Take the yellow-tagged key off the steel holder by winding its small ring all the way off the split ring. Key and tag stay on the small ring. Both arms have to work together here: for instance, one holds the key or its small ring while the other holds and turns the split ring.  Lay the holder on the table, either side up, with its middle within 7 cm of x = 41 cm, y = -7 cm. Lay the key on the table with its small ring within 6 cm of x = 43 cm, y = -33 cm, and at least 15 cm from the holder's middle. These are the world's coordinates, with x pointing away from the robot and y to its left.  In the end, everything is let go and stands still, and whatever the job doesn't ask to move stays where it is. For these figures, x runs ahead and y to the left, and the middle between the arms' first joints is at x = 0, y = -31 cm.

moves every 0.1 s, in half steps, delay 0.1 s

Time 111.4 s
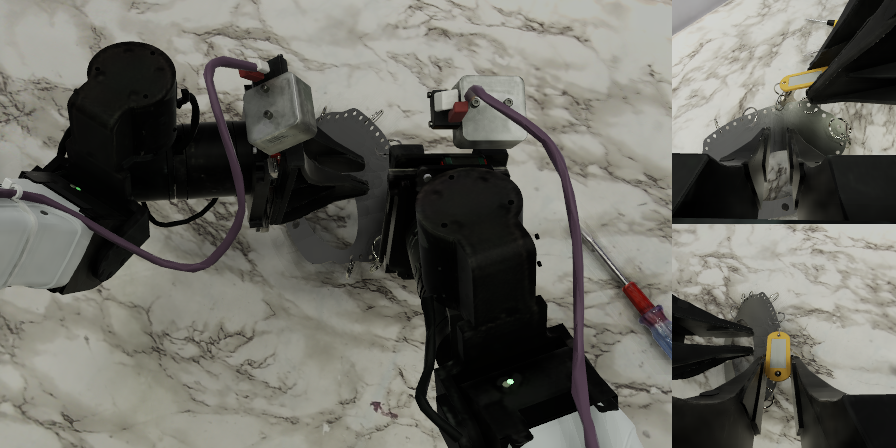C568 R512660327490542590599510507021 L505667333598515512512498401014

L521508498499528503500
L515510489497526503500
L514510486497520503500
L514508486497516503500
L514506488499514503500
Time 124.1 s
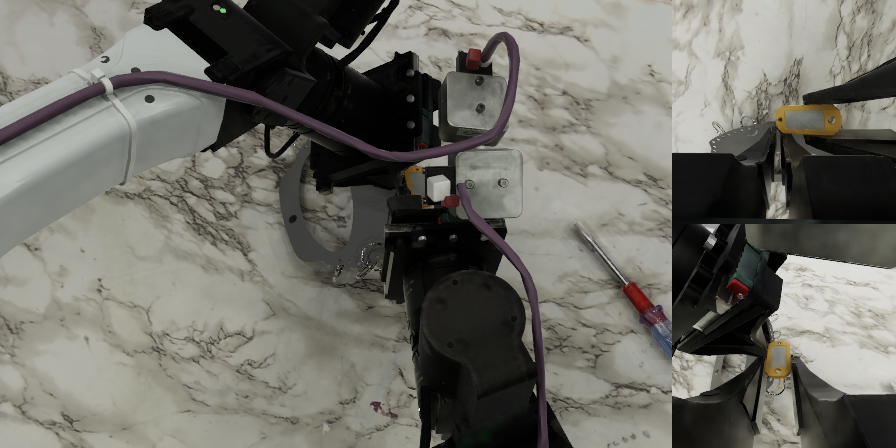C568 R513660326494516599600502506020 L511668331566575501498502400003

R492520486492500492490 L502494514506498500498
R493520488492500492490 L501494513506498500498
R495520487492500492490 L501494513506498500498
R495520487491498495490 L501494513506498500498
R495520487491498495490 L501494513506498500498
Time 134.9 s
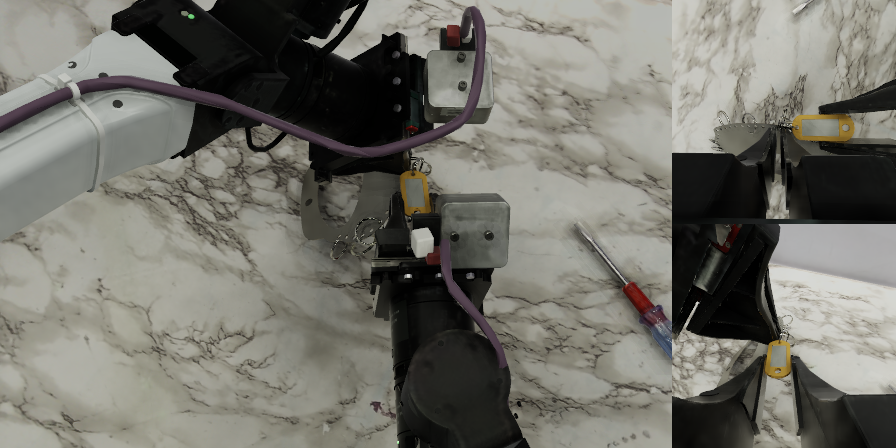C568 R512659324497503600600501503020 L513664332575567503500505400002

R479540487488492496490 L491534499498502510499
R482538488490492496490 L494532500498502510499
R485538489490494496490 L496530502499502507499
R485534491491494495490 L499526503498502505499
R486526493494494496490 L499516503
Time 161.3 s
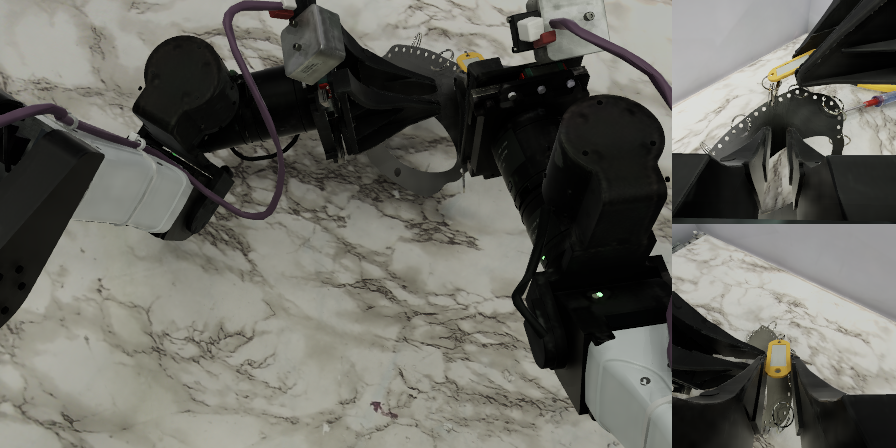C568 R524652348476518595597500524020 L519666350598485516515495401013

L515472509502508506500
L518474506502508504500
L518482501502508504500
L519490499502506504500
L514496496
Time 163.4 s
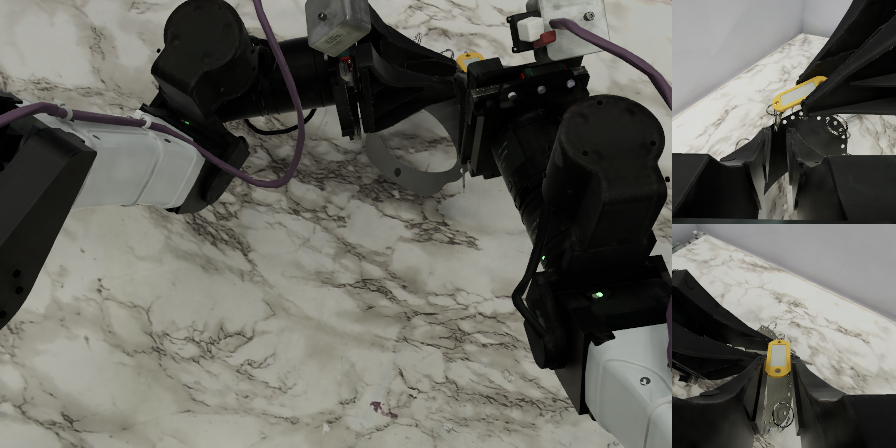C568 R524652348476518595597500524020 L523661351599487511511497401013

L499506503
L499506503
L502508504
L502512504
L505514507
L507516506
L507520506
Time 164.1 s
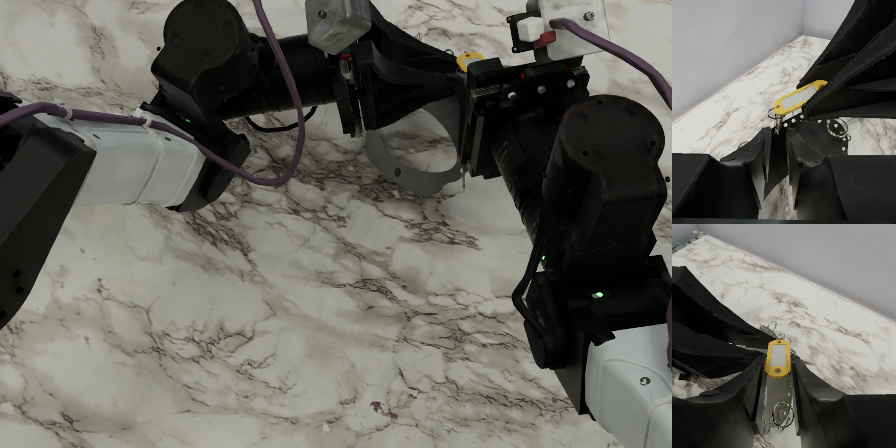C568 R524652348476518595597500524021 L523660352598486511511498401013

L503524503494498502500
L503526501495498504500
L503526501495498504500
L503526501495498504500
L503524501495498504500
L501520502494498502500
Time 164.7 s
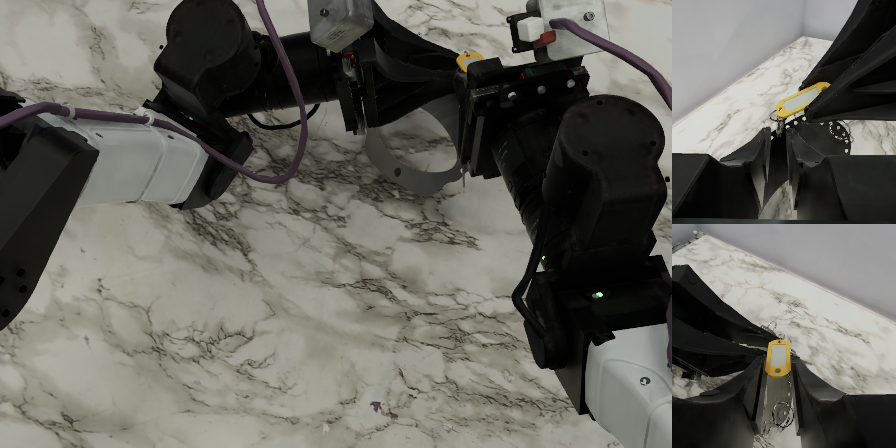C568 R524652348476518595597500524021 L524661352598486511511497401013

L501512502
L499506503
hold
hold
hold
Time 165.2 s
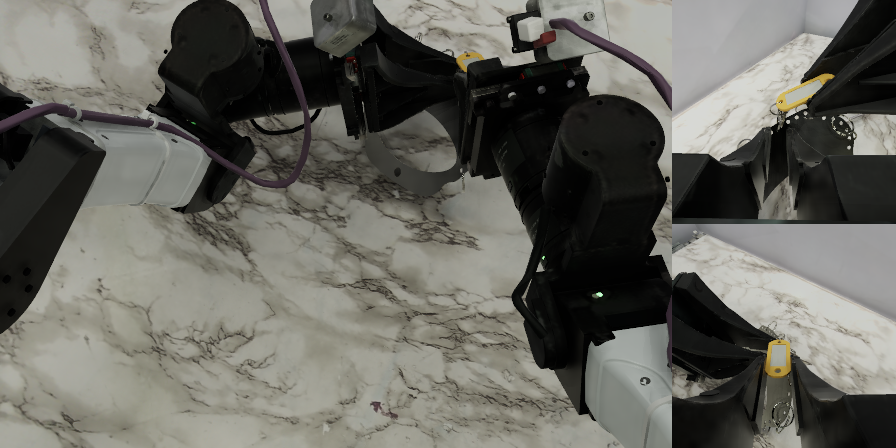C568 R524652348476518595597500524021 L524662352598487512512497401013

hold
hold
hold
hold
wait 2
L499500498500500500487
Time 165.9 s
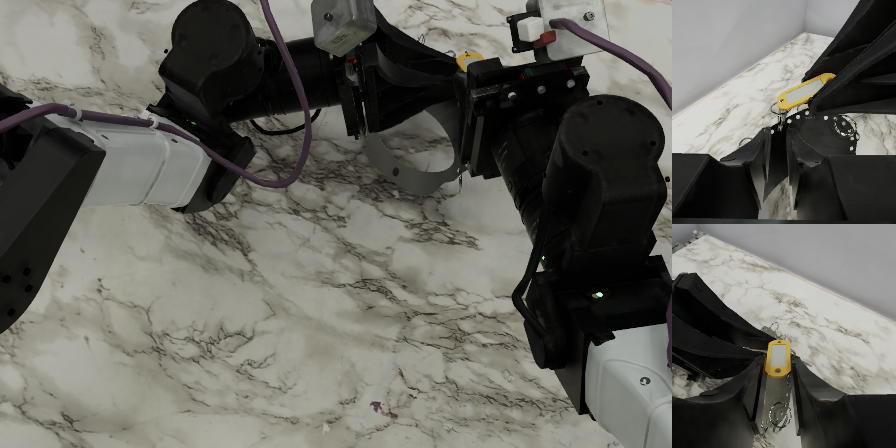C568 R524652348476518595597500524021 L524663353598487512512496401013

L499500498500500500487
L499502498500500500493
hold
hold
hold
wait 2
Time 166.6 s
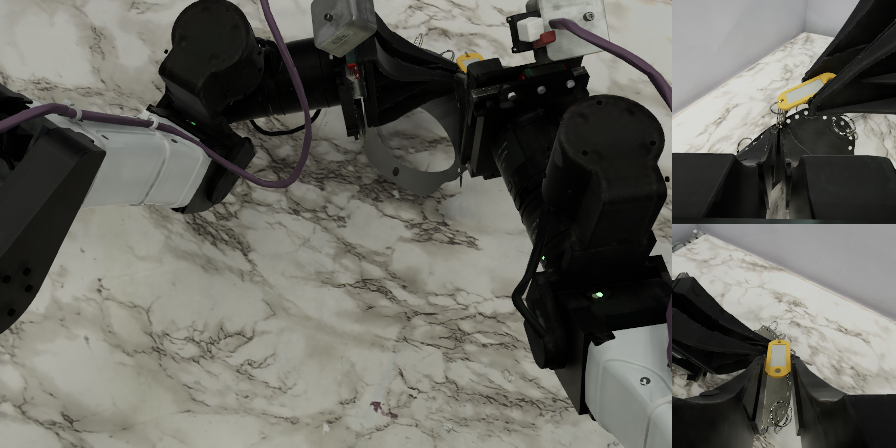C568 R524653348476519595597500524021 L524663352598487512512496401002

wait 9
R509496501
R515498500
R524500501
R528502499
R532508498502498499490
R533512497504498500490
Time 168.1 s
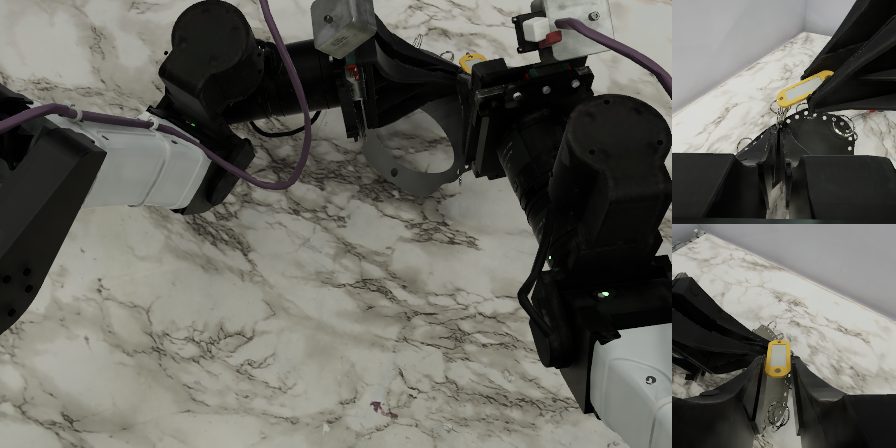C568 R526653348475518595597501525021 L524663352598487512512496401002

R527514491504496500490
R520514485506494500490
R513514484506494500490
R508514484506496500490
R505514485
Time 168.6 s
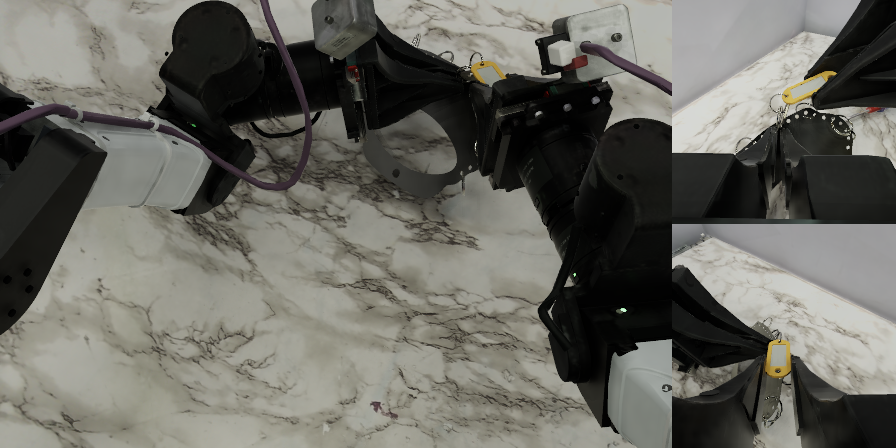C568 R527654346471513595596501529021 L524663352598487512512496401002

R503516486
R498516486
R499518487
R502516488
R502516490495502498490
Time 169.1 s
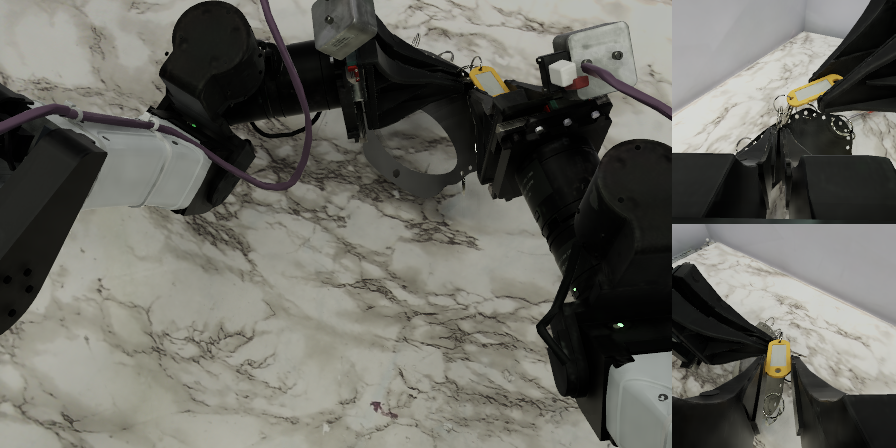C568 R527654345470510595595500530021 L524663352598487512512496401002

R502516490493502499490
R502516490493502499490
R503516492492502497490
R503516492492502497490
R503514492493500499490
R504514494495502498490
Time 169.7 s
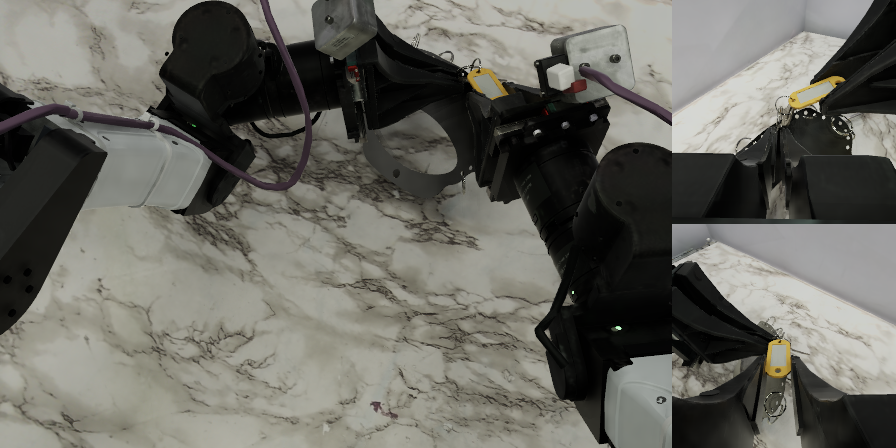C568 R527655345470511595595500530021 L524663352599487512511496401002

R504514494495502498490
R503512497 L499498503
R504512498 L498498505
R504512498 L498498505
R504512498 L498498505
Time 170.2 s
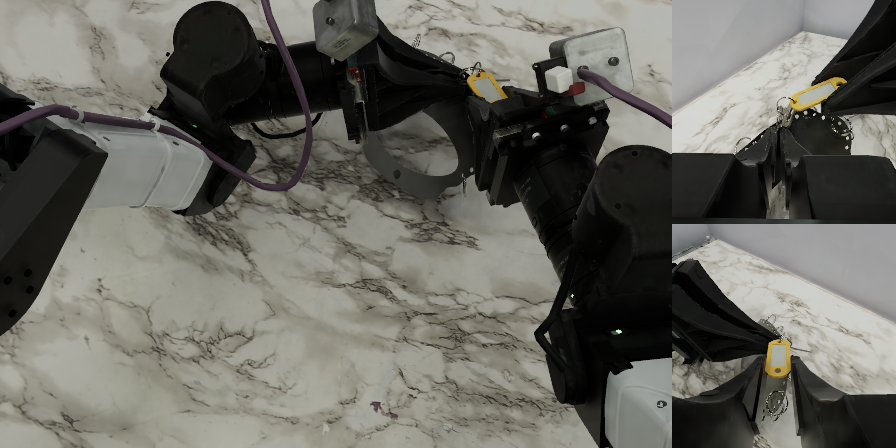C568 R527655344470511595595500530021 L524663352599487511511496401002

R504512498
R504510498
R504510498
R504510498
R502510499
R502510499
R502508499 L501496502
R502508499 L501496502
R502508499 L501496502
R502508499 L501496502
R502508499 L501496502
R502506499 L501496502
R503506501 L501496502
R503506501 L501496502
R500506500 L501496502
R500506500 L501496502
R500506500 L501494502
R500504500 L501494502
R500504500 L500494500
R498504501 L500494500
R498504501 L500494500
R499508498 L500496500
R502512495503502501490 L500496500
R501514493503504503490 L500496500
R501516491505506507490 L498496501
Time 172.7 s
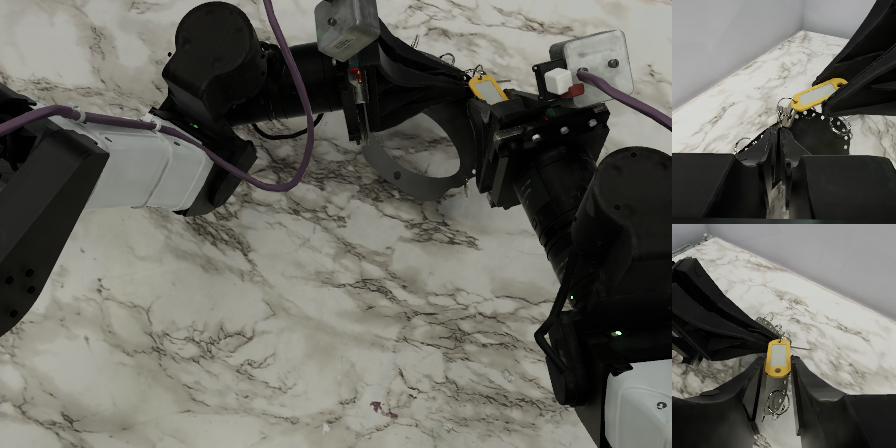C568 R527656343472511595596500528021 L524664351599488511510495401002

R495516493504508509490 L497494503
R489514494504508509490 L495494504
R482514494500508511490 L496494506
R478514494499506513490 L496494506
R472512496499506513490 L496494506
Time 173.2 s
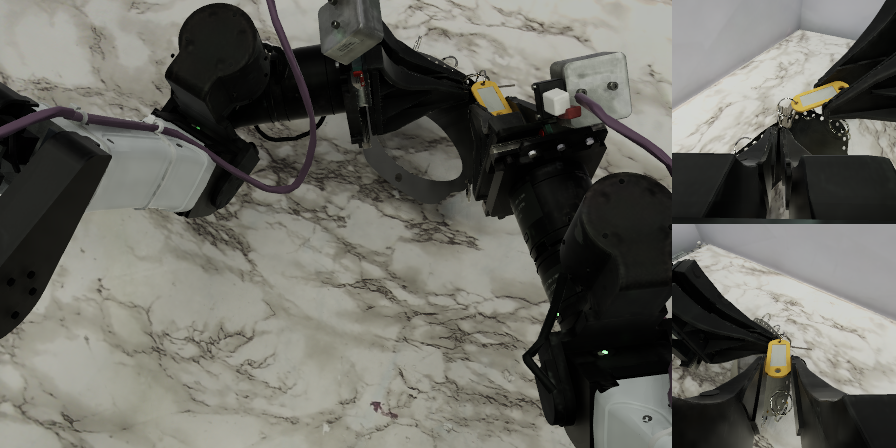C568 R527656343477508597597501523021 L525664351599488510510495401002

R468512496497504514490 L496494506
R469512498498502512490 L496494506
R468510496498500512490 L496494506
R462510496498498512490 L496496506
R462510498498496512490 L496496506
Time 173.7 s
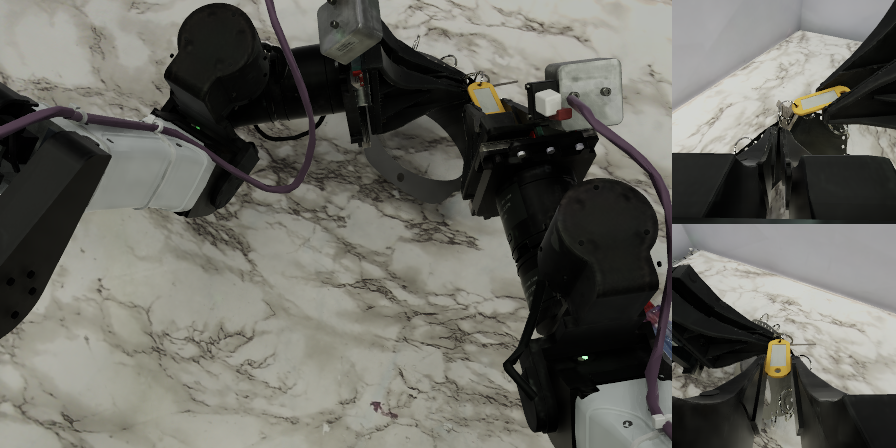C568 R527656343483508598599504517021 L525664351599488510510496401002

R460510497499494509490 L498496505
R455510497499492509490 L498496505
R456510499499490509490 L498498505
R458510498499490509490 L498498505
R458510498499488509490 L497498503
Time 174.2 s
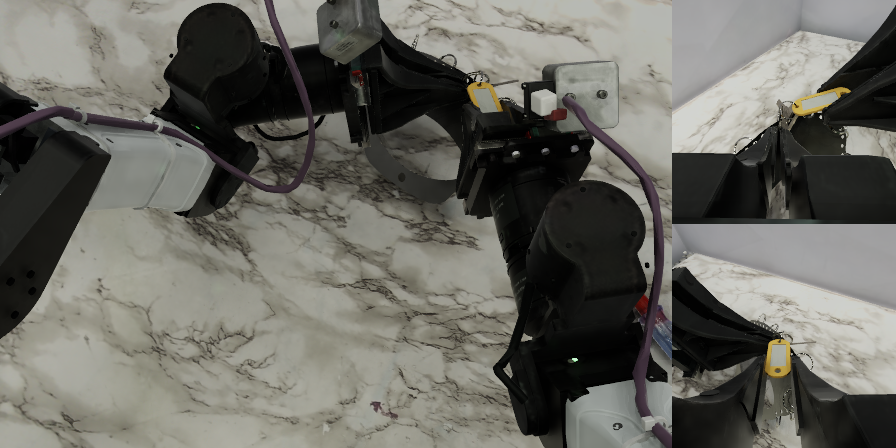C568 R526656342486508599599505513021 L525664351599488510510496401002

R458510498499488509490 L497498503
R458508498499486507490 L497498503
R458508498500486506490 L497498503
R458508498500486506490 L499498503
R462508496498488505490
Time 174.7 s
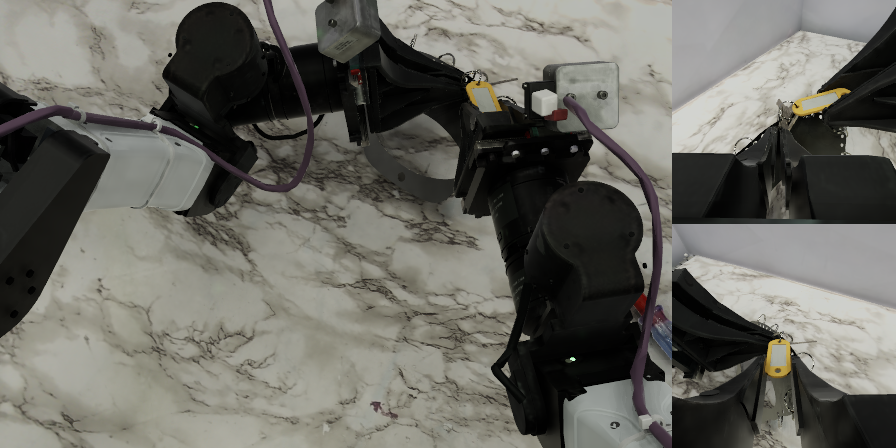C568 R526656343486507599599506513021 L524663351599488511510496401002

R465508493497488503490
R466508492496488502490 L504498498
R468508492496488502490 L506498498
R468506492496488502490 L504498498
R468508492496488502490 L504498498
R468506492496488502490 L504498498
R469506493496488502490 L504498498
R469506493496488502490 L504498498
R471506493496488502490 L504498498
R471506493496488502490 L504498498
R471506493496488502490 L504498498
R471506493496490502490 L504498498
R471506493496490502490 L504498498
R471508493496490502490 L504498498
R471506493496490502490 L504498498
R473508492496490502490 L504498498
R473506492496490502490 L504498498
R474506494496490502490 L504498498
R473508492496490502490 L504498498
R473508492496490502490 L504498498
